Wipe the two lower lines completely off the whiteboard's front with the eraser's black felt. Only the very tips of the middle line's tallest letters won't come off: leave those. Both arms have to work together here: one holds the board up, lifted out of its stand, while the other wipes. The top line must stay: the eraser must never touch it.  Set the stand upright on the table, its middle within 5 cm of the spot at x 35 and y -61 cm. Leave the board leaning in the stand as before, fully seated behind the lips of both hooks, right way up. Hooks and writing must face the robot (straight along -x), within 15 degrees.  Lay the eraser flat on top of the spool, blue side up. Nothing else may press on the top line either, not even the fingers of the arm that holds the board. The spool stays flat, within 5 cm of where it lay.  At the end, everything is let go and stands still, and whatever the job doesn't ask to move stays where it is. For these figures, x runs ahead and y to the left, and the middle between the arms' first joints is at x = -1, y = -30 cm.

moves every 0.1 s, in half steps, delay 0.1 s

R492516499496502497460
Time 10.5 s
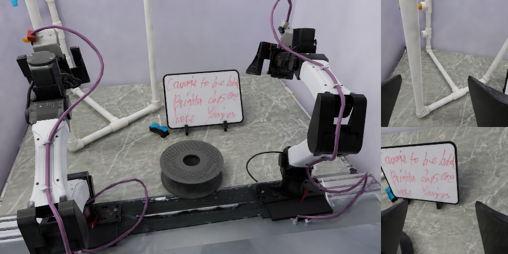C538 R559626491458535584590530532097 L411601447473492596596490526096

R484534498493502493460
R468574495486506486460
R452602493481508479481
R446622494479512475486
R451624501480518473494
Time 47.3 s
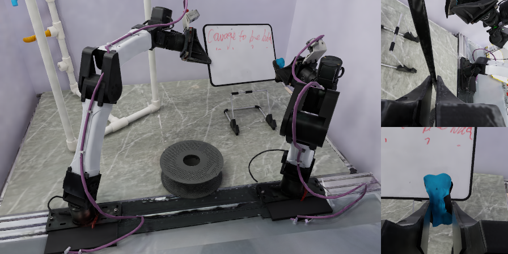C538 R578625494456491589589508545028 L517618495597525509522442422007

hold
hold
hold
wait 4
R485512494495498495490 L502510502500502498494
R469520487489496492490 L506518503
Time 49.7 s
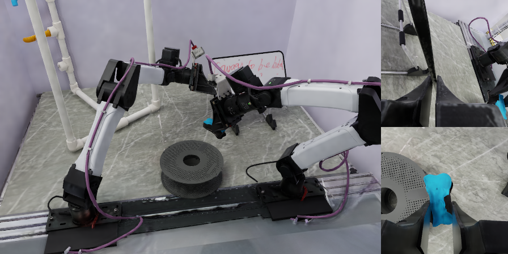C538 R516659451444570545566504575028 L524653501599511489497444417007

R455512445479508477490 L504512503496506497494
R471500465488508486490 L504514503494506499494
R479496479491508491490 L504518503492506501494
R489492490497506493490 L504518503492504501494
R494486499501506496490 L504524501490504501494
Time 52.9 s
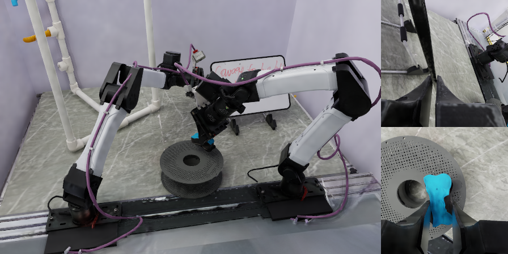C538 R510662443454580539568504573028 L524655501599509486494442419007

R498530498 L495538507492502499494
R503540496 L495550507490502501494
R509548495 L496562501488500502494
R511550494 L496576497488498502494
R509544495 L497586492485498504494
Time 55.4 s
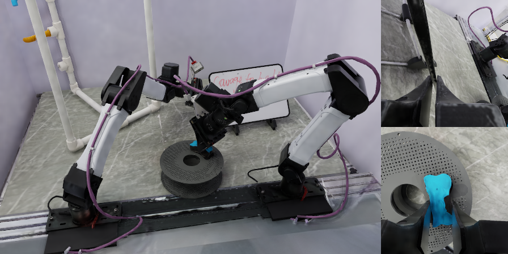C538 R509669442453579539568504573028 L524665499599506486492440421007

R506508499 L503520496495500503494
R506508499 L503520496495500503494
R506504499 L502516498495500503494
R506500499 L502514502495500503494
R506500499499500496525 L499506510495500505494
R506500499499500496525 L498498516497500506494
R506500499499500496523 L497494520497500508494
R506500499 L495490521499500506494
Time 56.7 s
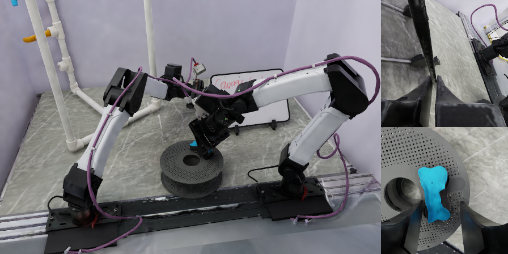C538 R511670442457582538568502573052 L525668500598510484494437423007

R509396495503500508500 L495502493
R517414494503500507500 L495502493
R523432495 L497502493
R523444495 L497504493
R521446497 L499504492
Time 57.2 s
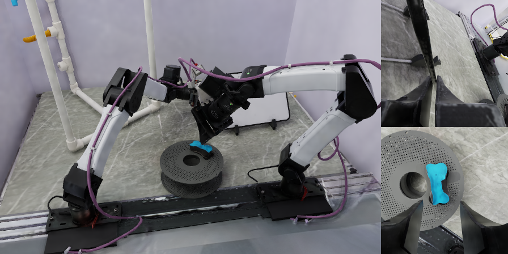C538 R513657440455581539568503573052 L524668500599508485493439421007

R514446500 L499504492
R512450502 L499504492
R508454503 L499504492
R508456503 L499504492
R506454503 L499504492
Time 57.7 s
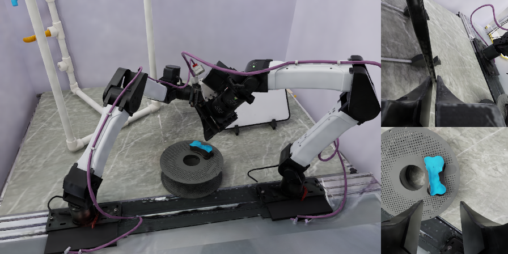C538 R516653440457581538568502573052 L524668499599508485493439421007

R506452503503500507500 L499504492
R504456503503498507500 L499504492
R502462502503498507500 L499504492
R501468504503498507500 L499504492
R499470504503498507500 L499504492
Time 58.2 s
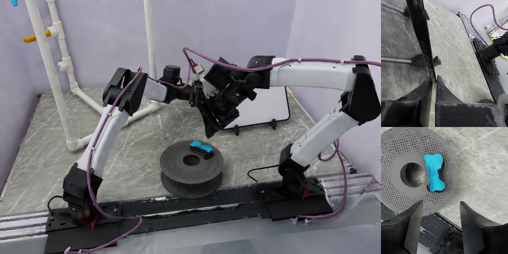C538 R517650439457582538568502573052 L524668499599508485493439421007

R497468504503498508500 L499504492
R497468504503498508500 L499504492
R495472503503498508500 L499504492
R497482504 L499504492
R498496500 L499504492
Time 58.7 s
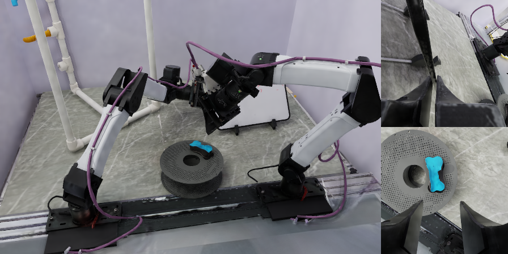C538 R517647440454579540568503573052 L524668499599508485493439421007

L499504492
R499504496 L499504492
R498504498 L499504492
R498504498 L499504492
L499504492
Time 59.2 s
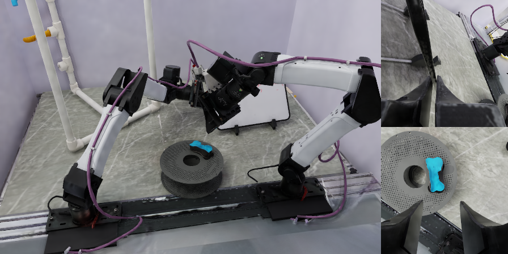C538 R517646440453579539568503574052 L524668499599508485493439421007

L499504492
L499504492
L499498492
L499492494
L499492494495500503524
L499492494495500503524
L499492494495500503522
L496484499
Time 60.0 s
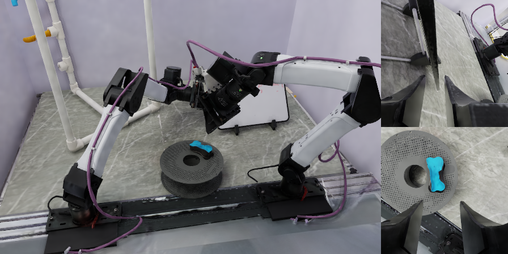C538 R517646440453580539567503574052 L525669498598509485494438422029

L491480507
L489480508
L491478507
L487476504
L481474503
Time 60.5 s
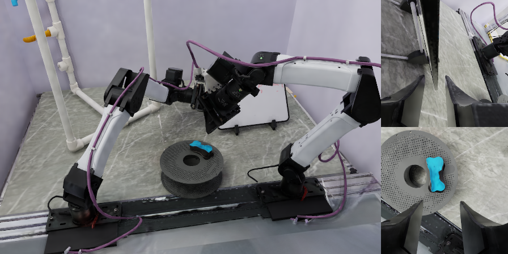C538 R517646440454580539567503574052 L525671497598510484494436423030

L465472501
L452466499505500497500
L444442484507500497500
L444424470509502495500
L452412457509504493500
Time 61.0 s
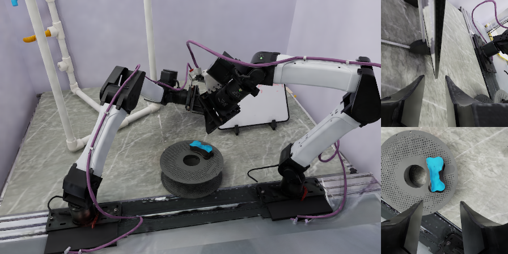C538 R517646440454580539567503574052 L518671495598512487498434425030

L460406452511506494500
L469424461509508493500
L474444470507506495500
L482466483505506495500
L486482488
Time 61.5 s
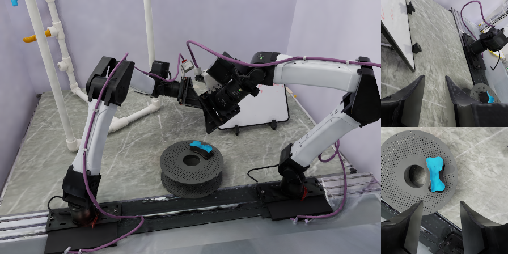C538 R517646440454580539567503574052 L513659490598511487496437422030

L489484492503504496500
L491482495503504496500
L491480495503504496500
L493478495503504496500
L492480497503504496500
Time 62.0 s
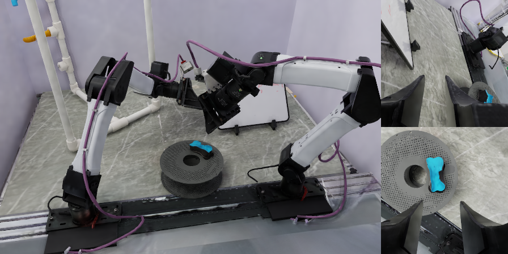C538 R516646440453580539567503574052 L513660489598511486496436423030

L494482497
L498486498
L500494498
hold
hold
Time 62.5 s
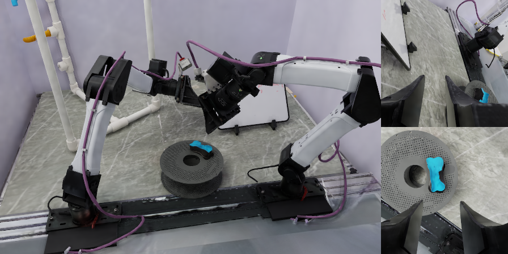C538 R516647440453580539567503574052 L512657488598509484494437422030

hold
hold
hold
hold
hold
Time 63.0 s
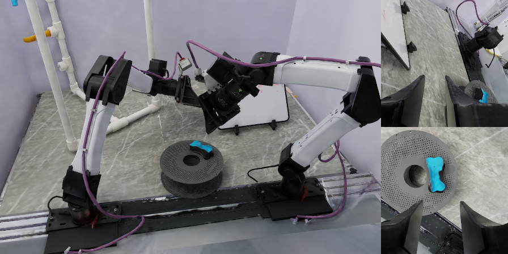C538 R516647440453580539567503574052 L512657488598509484494437422030

hold
hold
hold
hold
hold
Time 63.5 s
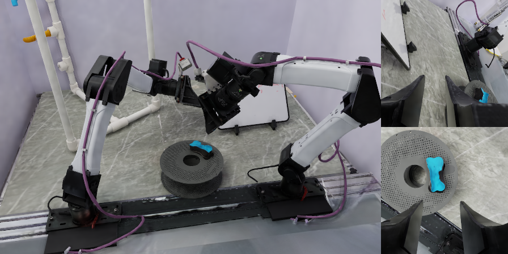C538 R516647440453580539567503574052 L512657488598509484494437422030

hold
hold
hold
hold
hold
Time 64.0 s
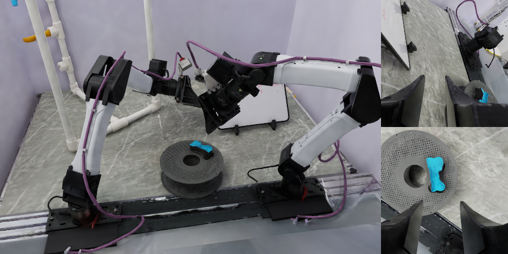C538 R516647440453580539567503574052 L512657488598509484494437422030

done
